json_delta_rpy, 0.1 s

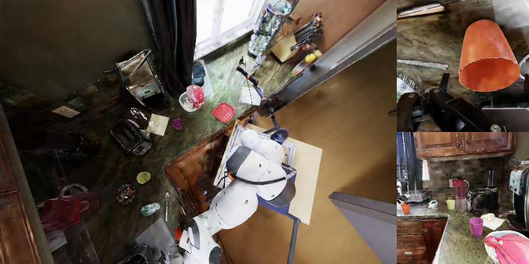R 215 616 96, 40 34 -85, -65 76 0, 88. Camera 286 182 988, 8 -21 -97, -92 -38 0

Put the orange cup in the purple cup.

{"arm": {"position": {"x": 1.4, "y": 1.3, "z": -2.6}, "grip": 1.00}}
